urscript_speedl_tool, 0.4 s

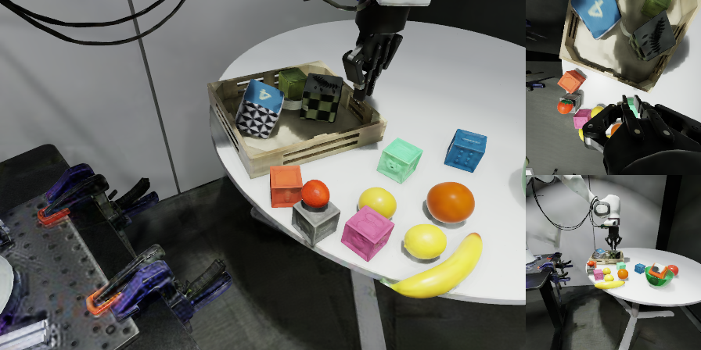R 175 340 546, -1 100 0, 73 1 68, 21. Camera 490, 0 71 70, 100 0 0

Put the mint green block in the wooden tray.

speedl(in_tool([-0.116, 0.037, 0.036, -0.01, -0.01, -0.04]), a=5)
rq_move(23)
